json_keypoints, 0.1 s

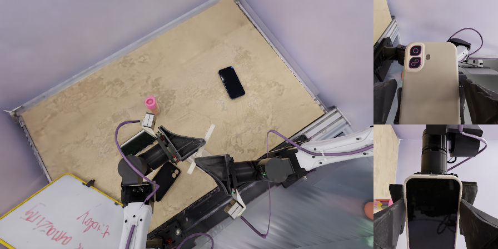R 171 32 268, 45 90 0, 0 -1 100, 75. L 219 2 267, 4 -100 -2, 1 -2 100, 90. Camera 185 62 837, 17 -11 -98, -54 -84 0
{"right": {"points": [117.5, -75.6, 267.5, 170.8, 32.1, 220.6, 171.2, 31.4, 315.5]}, "left": {"points": [214.4, 122.0, 269.7, 219.8, 0.8, 321.5, 218.5, 3.5, 211.9]}}

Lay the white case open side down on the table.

{"right": {"points": [117.5, -75.6, 267.5, 170.9, 32.1, 229.2, 171.2, 31.5, 307.0]}, "left": {"points": [212.6, 122.9, 272.3, 216.2, 1.8, 323.0, 216.0, 4.2, 216.3]}}
